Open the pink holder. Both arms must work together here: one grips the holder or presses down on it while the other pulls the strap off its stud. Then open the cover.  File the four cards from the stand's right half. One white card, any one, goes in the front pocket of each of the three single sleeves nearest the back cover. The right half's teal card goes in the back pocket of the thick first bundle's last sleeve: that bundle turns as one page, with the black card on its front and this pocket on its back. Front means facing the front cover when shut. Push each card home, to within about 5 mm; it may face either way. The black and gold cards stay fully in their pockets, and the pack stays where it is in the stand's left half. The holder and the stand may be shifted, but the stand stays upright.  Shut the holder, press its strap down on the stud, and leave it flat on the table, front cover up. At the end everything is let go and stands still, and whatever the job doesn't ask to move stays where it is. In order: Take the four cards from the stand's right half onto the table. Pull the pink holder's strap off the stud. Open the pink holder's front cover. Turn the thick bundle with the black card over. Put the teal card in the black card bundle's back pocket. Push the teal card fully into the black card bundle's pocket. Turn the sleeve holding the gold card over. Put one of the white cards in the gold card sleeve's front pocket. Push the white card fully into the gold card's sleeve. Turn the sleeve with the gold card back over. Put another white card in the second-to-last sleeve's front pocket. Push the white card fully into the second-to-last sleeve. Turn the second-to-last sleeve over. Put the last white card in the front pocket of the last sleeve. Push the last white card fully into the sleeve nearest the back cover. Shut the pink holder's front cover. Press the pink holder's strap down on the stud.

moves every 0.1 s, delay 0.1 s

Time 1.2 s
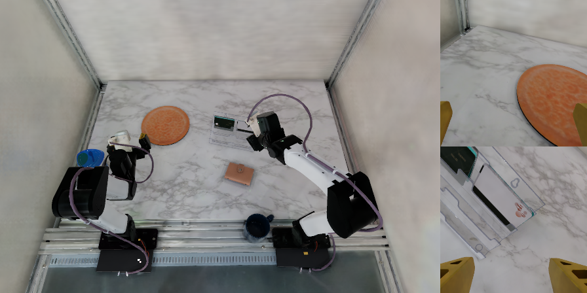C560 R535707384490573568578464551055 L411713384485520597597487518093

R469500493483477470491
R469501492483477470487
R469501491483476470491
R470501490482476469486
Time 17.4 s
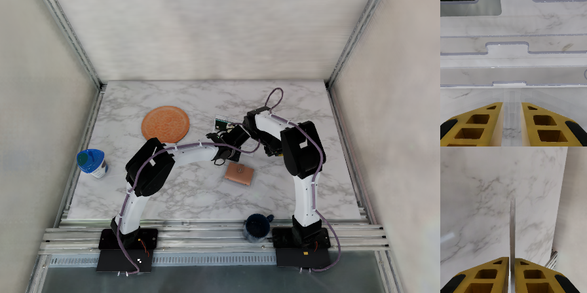C560 R570724371574567494567425497003 L511734379516586548595500468012

L501503510503499499500
L502497511504499498500
L502496511504499497500
L502496511504499497500
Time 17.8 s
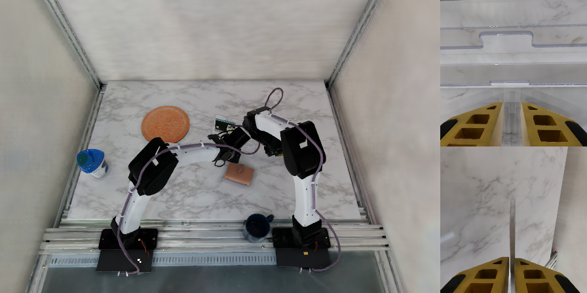C560 R570724371574567494567425497003 L511736379515587547595501468012

L502496511504499498500
L500497509503499498500
L499498507
L499499504
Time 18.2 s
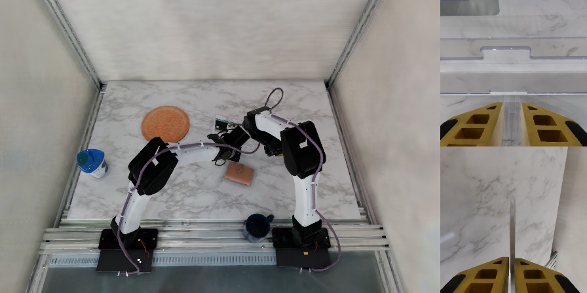C560 R570724371574567494567425497003 L511735381517585549595499469012

hold
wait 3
R512505500501505500498
R524510499501509500498
R529515499501511500498 L501503507500501502500
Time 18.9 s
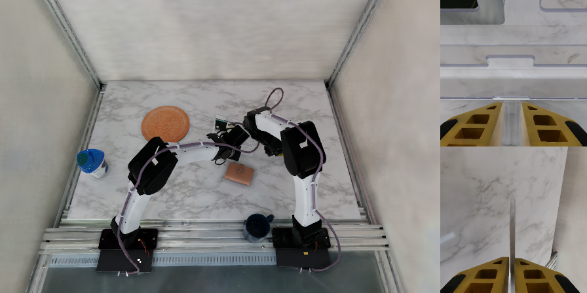C560 R571724371574567494567426496003 L511735382517585550595499469012

R529519498500511500498 L502504514
R517520499501507500498 L503503526
R507520500501503500498 L502500533
R502520501 L501498536
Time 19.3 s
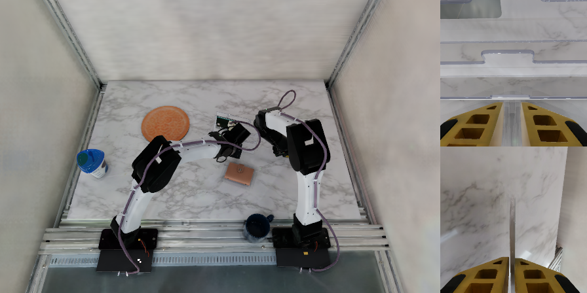C560 R579729370573567486566425490003 L513736387516584551595501469012

R501520501 L501499533
R501515501 L501501527496502502500
R501510500 L501504520495502502500
R501505501 L501505514494503502500
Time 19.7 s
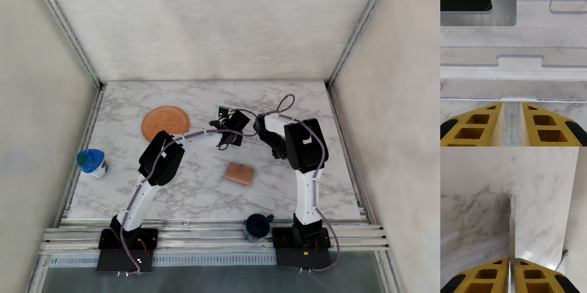C560 R579733370573567486566425489003 L514735401515582555596501471012

R501505500 L500506505494503501500
R501505500 L500506502494503501500
R501505500 L500506501494503501500
R501505500 L501505503494502500500
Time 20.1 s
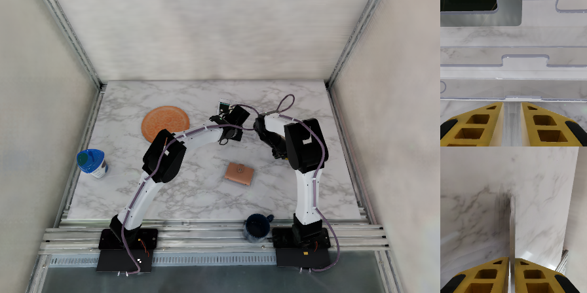C560 R579733370573567486566425489003 L514735405515583554596502471012

R500505500 L501505504494502500500
R500505500 L500505503494502500500
R500505500 L500505503494502500500
R500504500 L500505502495502500500
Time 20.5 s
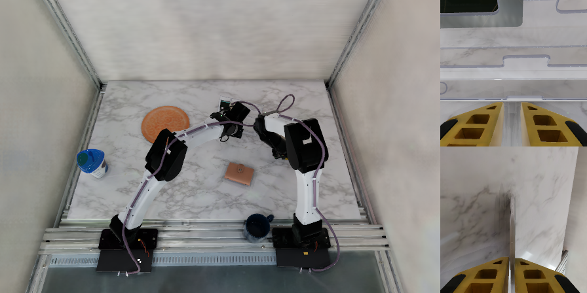C560 R580733370574566487566425489003 L514735409515583554596502471012

R500504500 L500506499495502500500
R500504500 L500506496495502500500
R500504500 L500505494494502500500
R500504500 L500505494495502500500
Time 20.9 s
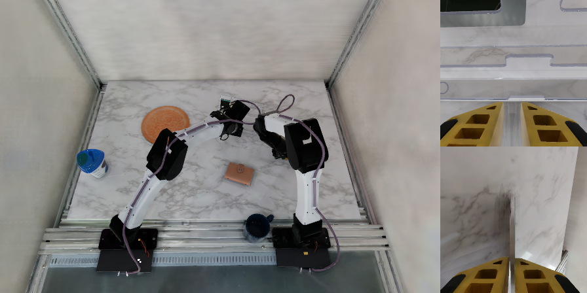C560 R580733370574566487565425489003 L514735410515583554595502470012

R500504500 L500504495495502500500
R500504500 L499504495496501500500
R500504500 L500503496
R500504500 L500501498
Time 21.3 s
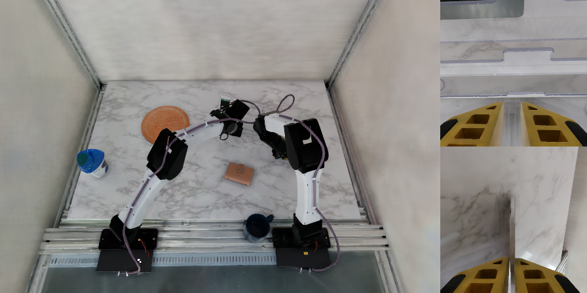C560 R580733370574566487565425489003 L514736409515585550595501469012

R500504500
R500504500
R500504500
R500504500
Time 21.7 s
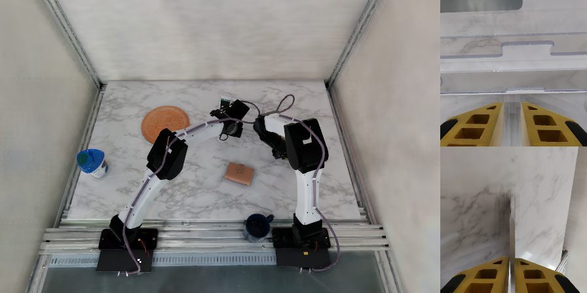C560 R580733370574566487565425489003 L514736408515586549595501469012

R500503500500501501514 L497489491
R500503500500501501513 L494479481500499499500
R500501500500501501525 L486473462497493491500
R500495498499501501515 L481458449496486482500
R492492500499500500508 L482447443496480472500
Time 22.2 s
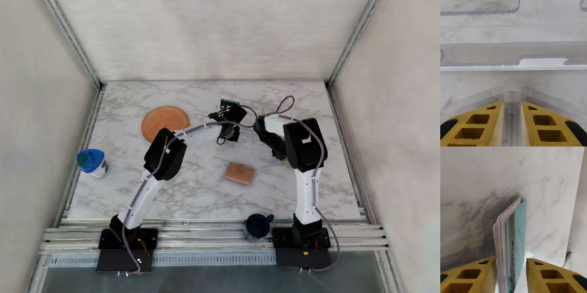C560 R580735371573567487566426488025 L508739401512589544596501472012

R484492501 L490445446497476465500
R477491503 L494449447497474462500
R473489504499500501500 L494455447495474462500
R483488502500496512522 L493458446494474462495
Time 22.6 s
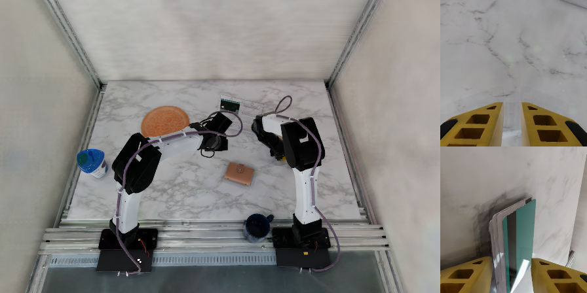C560 R577736372573567487566426487029 L498730382523589541597477495012

R498489497500493522522 L492459446494473461495
R506494496501490533534 L491459446494473461500
R509498499502487539522 L490459446493473461500
R509500505504484542533 L489460446493473461495
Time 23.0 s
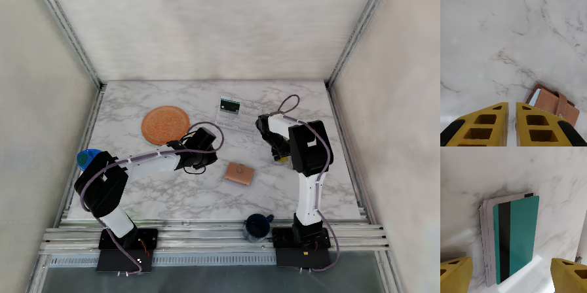C560 R579735370562578490577437489066 L491723363537583541584451523004

R506502508504481542522 L488463446492473462495
R497501510504483531512 L494472464494480471500
R489500510503485520500 L500480484497487480500
R487496509503488510500 L503488499500492488500
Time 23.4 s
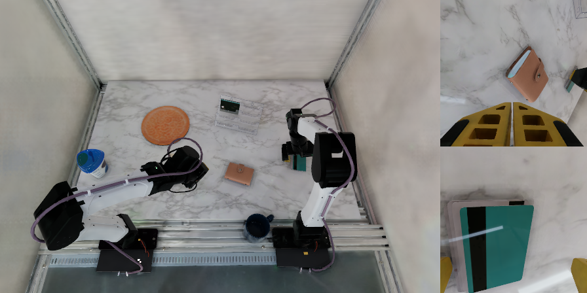C560 R585736369533594494594467494092 L487714347550574544560433543000

R487494507503491507500 L502494500501495493500
R488494505503494506500 L501495499502497495500
R488494504503496506500 L501495500503498495500
R488494504503496506500 L500494500503499496500
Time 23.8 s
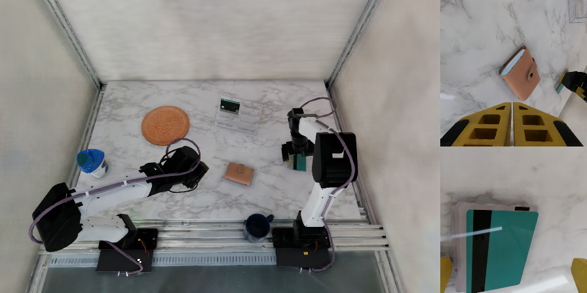C560 R585736370531595496595469500092 L487714347552573545555431548000

R488494504504497506500 L501492501503499497500
R488494504504497506500 L501491501503500498500
R488494504503497506500 L501495501
R488494504503497506500
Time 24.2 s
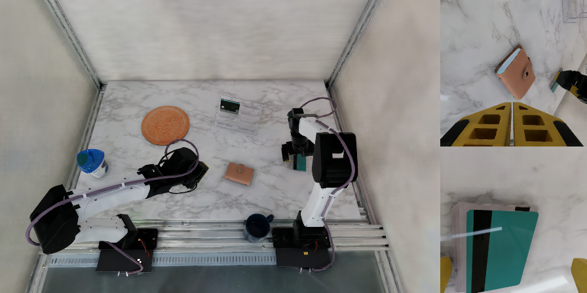C560 R585736370531595496595469500092 L488712347554570547552429547000

R488494504503497506500
R488494504504497506500
R488488504504497506500
R489483503503497506500
R489483504503497506500
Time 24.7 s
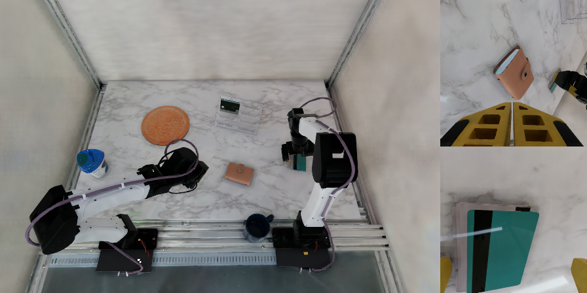C560 R585736370531595496595469500092 L487712347554570548552428547000

R490483505504497505500
R491483505504497504500
R492482505504497504500
R492482505504497504500
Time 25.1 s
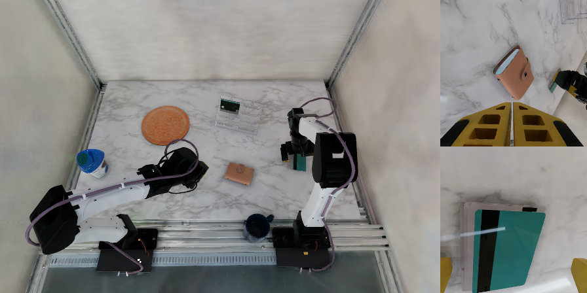C560 R584737370529596496596471500092 L487712347554570548552428547000

R492482505504497503500
R494483504504497502500
R496485504503498501500
R497490503
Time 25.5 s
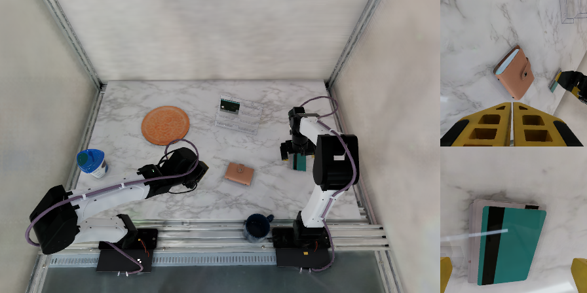C560 R582734371526597499597474501092 L487712347554570548552428546000

R498496502
hold
hold
hold
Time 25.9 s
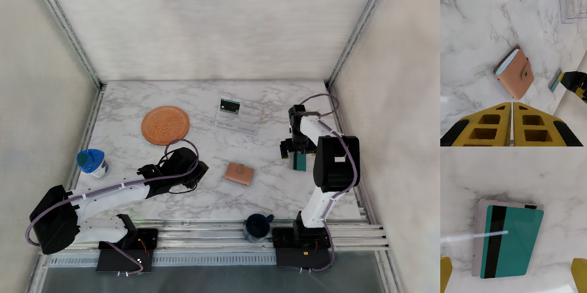C560 R582732371525597500597475502092 L487712347554570548552428546000

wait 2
R501504501
R502507501
R502510501
R502512501
R503515501
R503515501
R503515499
R503515498
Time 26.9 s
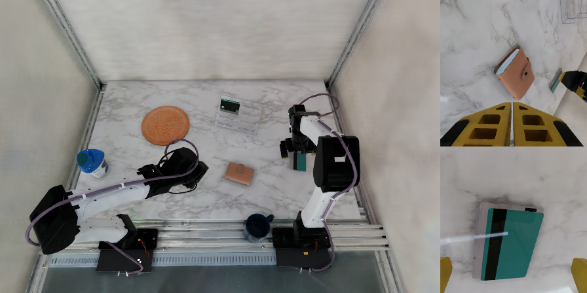C560 R582732372525597501597475502092 L487712347554570547552428546000

R503515497
R503515497
R503515497
R502513497
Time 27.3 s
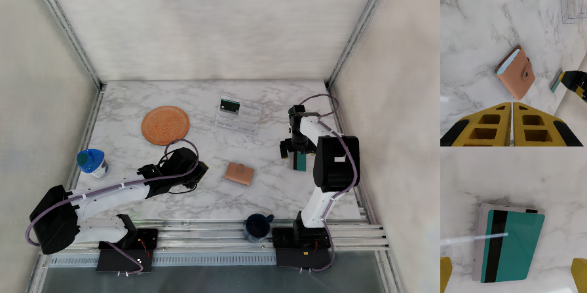C560 R582733372525597501597475502092 L487712347553570547552429547000

R501509499
R501506500
R501502500
hold
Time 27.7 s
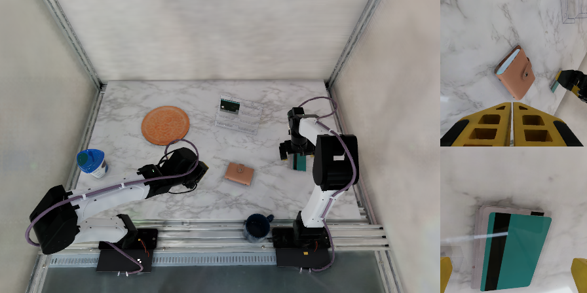C560 R582736372525597501597475502092 L487712347553570547552429547000

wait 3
R501502499
R501504499
R501506499
R501507500
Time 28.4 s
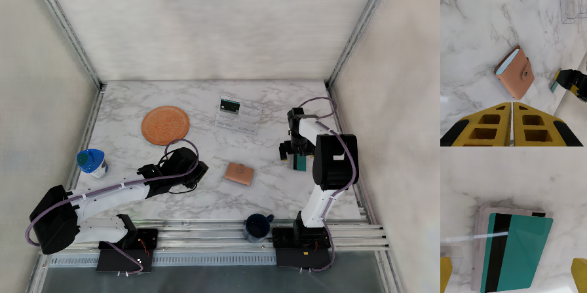C560 R582736371525597500597475502092 L487712347554570547552428546000

R501506501
R500500500
R500500500
R500499500
R500498500
R500497501
R500496501
R500495501
R500494501
R500493501
R500492501
R500492501
R500491501
R500490500
R500489500
R504489501501501500500
R507489500501503500500
R510489500501504500500
R512489500501505499500
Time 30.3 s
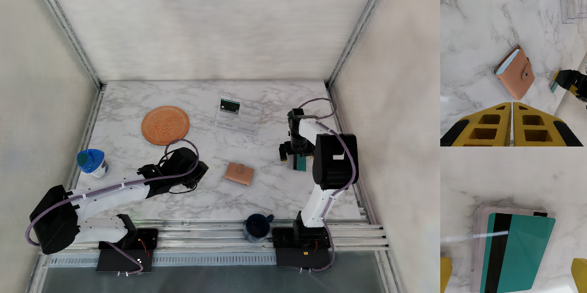C560 R582737371525597499597475502092 L487712347553570547552429546000

R512489500501505499495
R511489500501504499495
R512489499501504499491
R513489499501505499494
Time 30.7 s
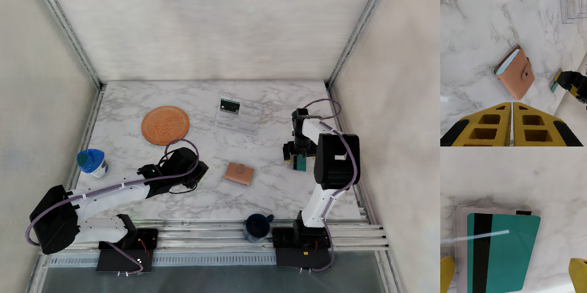C560 R585737371525597498597475498087 L487712347553570547552429546000

R514489499501505499491
R513489499501505499494
R512489499501505499491
R512489499501504499494
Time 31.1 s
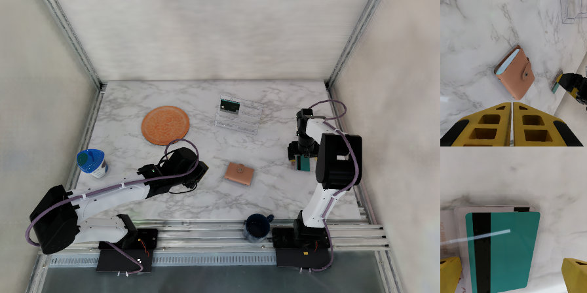C560 R589737370525597497597475494076 L487712347553570547552429546000

R514489498501505499491
R513489498501505499494
R512489499501505499491
R512489499501504499494
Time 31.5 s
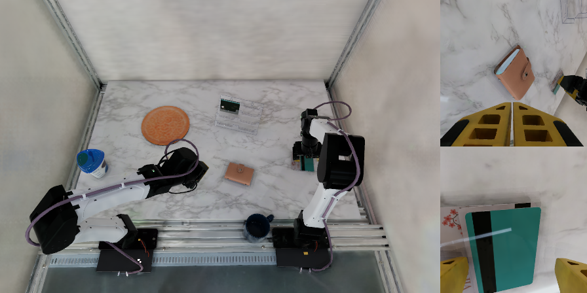C560 R592737369525597496596475490065 L487712347553570547552429546000

R513489498501505499491
R513489498501505499494
R512489498501505499491
R512489498501504499494
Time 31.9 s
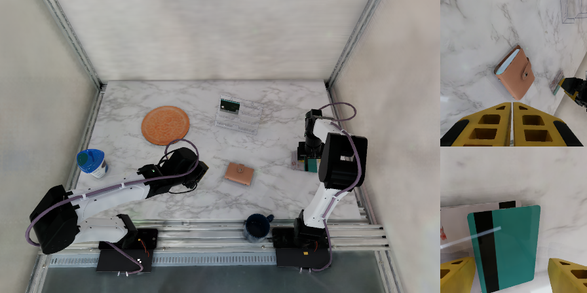C560 R595737368525597495596475486055 L487712347553570547552429546000

R512489498501504499491
R512489498501504499494
R509489499501503499500
R508489499501503499494
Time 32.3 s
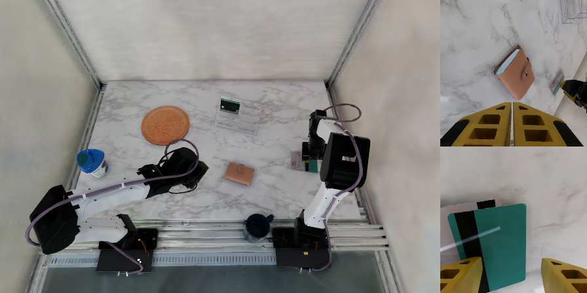C560 R598737367524597494595475482045 L487712347553570547552429546000

R509489499501503499494
R508489499501503499500
R507489500
R504489501
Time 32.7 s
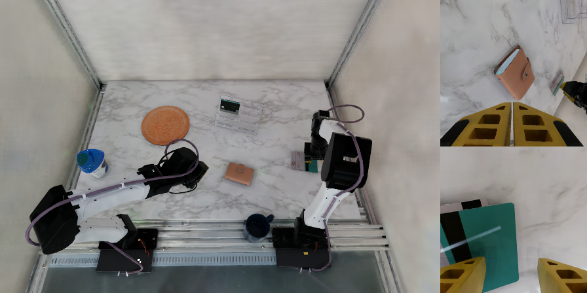C560 R600737366524597494595475480040 L487712347553570547552429546000

R503489501
R503489501
R503489501
R503489502
R502490502
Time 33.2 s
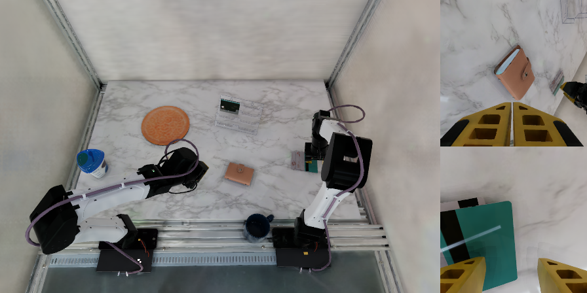C560 R600737366524597493595475479040 L487712347553570547552429546000

R502492502
R501494501
R501495501
R501496501
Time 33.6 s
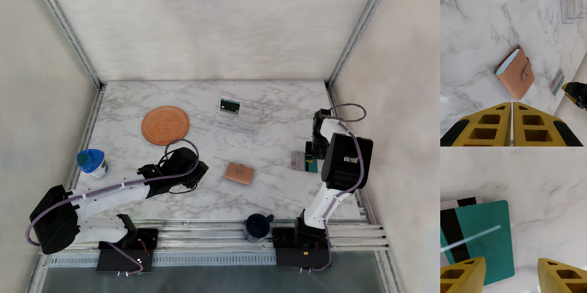C560 R601735366524597493594475479040 L487712347553570547552429546000

R501498501
hold
hold
hold
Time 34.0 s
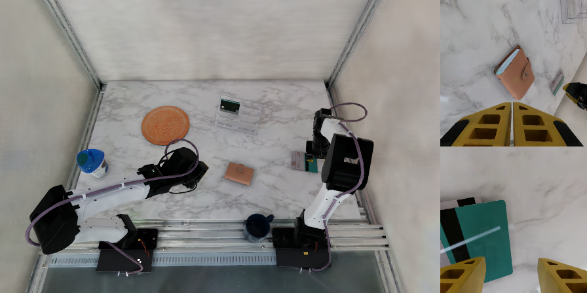C560 R601734367525597494594474479040 L487712347553570547552429546000

R493483501
R486466501
R467459499499501502500
R449462495498502504500
R429482486493503508500
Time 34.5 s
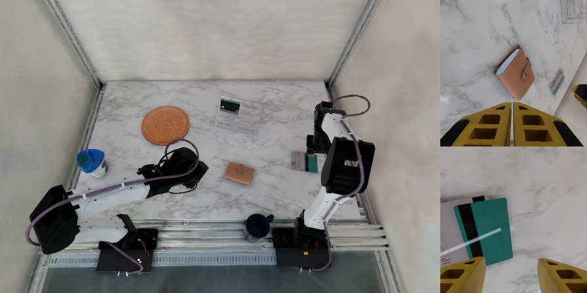C560 R597724369526597497594474478040 L487712347553570547552429546000

R419498480490505511500
R414507478490507513505
R413509480490509514505
R412511481491510514505
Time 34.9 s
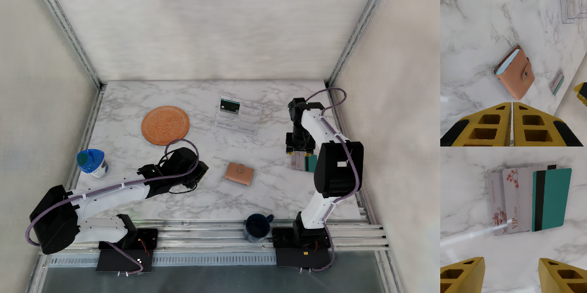C560 R574720366519598494596480481042 L487712347553570547552429546000

R412513482490511514500
R412516481488511514500
R412516481487511513500
R412516481487511513505
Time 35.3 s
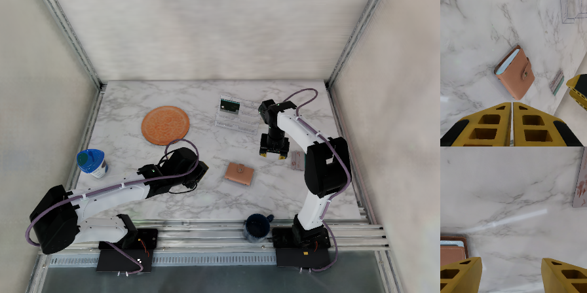C560 R547720364507599490597491478045 L487712347553570547552429546000

R412515480486510513505
R439514482488509509500
R465513485489508505500
R486512488491506502500
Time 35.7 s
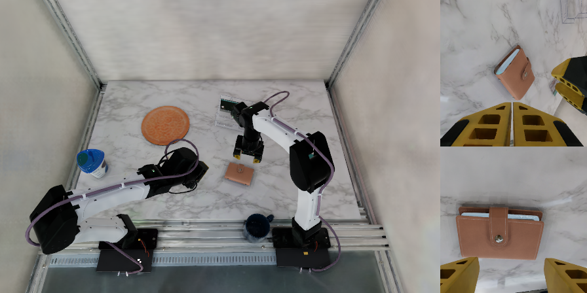C560 R524722361496599485597500474050 L487712347553570547552429546000

R493512492492505501500
R494512492492503501500
R494512493492502501500
R496510493493501500500
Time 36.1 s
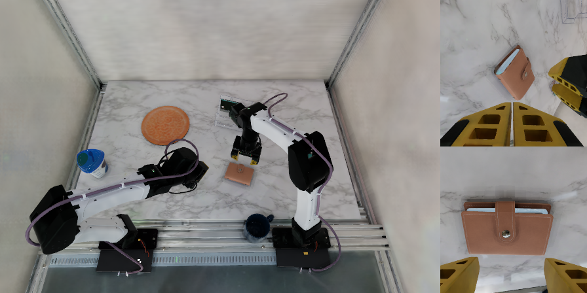C560 R523723360494598483596500470050 L487712347553570547552429546000

R498506495496501500500
R499501496
R499499497
R500500498
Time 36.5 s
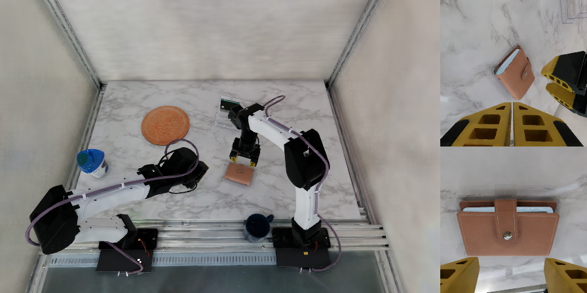C560 R522725359494597478595499469050 L487712347553570547552429546000

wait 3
R499507498500500500495 L511509503
R498514497500500500495 L522519506
R497518496 L528523508
R495522497 L532520513503499497500
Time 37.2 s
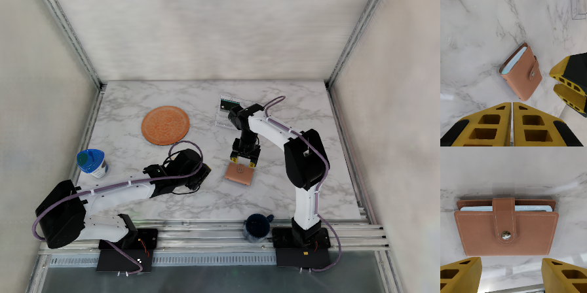C560 R522726358494597477595498468046 L490718346552573544556432548000

R493523500 L535513517505498494500
R492522502 L535509519506497493500
R493522503 L533509518506497493500
R494520503 L529508517505497494500
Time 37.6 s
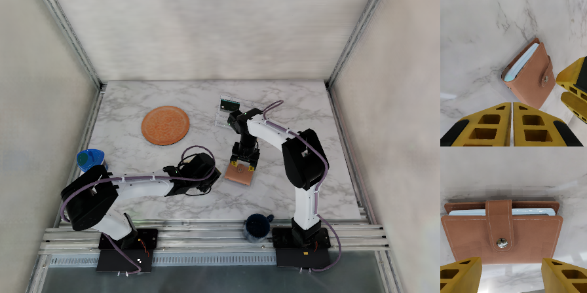C560 R522730356495597477595498468046 L499727348552574542557433548000

R495518503 L526507515505497494500
R495516503 L523505514504497495500
R496514502 L518503511504497495500
R496513501 L512503510504497496500
